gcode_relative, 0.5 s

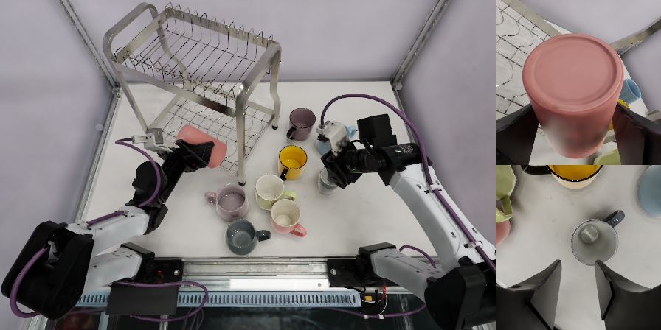R 242 -224 154, 43 39 -81, 71 -70 3, 39. L 322 153 180, 93 -37 0, -29 -72 63, 76. Camera -126 2 848, 50 2 -87, 0 -100 -2

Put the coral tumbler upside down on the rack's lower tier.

T1 G91 G1 X0.1 Y-0.2 Z-4.0 A-2.2 B0.3 C1.0 S39.9
T2 G91 G1 X1.7 Y0.2 Z-4.4 A0.2 B0.6 C0.1 S35.0
